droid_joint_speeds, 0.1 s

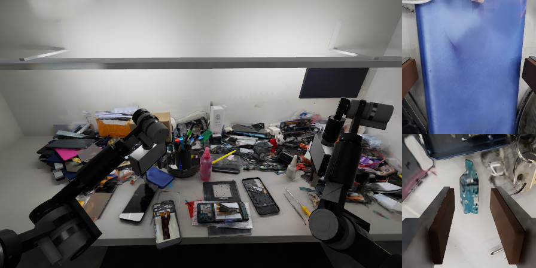R joints 161 -103 -58 -74 -47 130 72, 649 -419 51, 0 0 -100, -96 29 0, 24. L joints -145 -104 134 -71 -18 112 -105, 727 191 24, 24 5 -97, 82 -55 17, 74. Torso joints 474. Base. Camera 127 1 557, 86 -1 -50, -1 -100 0

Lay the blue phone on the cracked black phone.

[0.00, 0.00, 0.00, 0.00, 0.00, 0.00, 0.00, 0.68, 0.03, 0.02, 0.00, -0.08, 0.01, 0.04, -0.02, 0.00, 0.000, 0.000, 0.000, 0.00]
